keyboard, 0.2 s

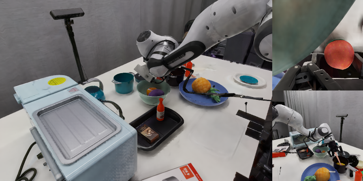R 144 461 844, 33 84 43, -58 -18 80, 67. Camera 498, -1 54 84, 100 1 0

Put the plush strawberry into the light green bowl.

> d1 f1
